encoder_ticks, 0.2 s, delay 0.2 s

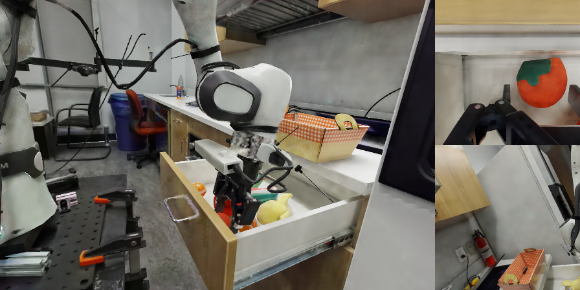R joints -3 24 -8 -139 4 149 -20, 406 -93 84, -24 3 -97, -8 100 5, 68. Camera 220 -471 388, 37 89 -27, 93 -37 5
2011,2326,1958,471,2097,3743,1826,68

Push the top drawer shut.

2016,2288,1950,471,2087,3706,1834,67
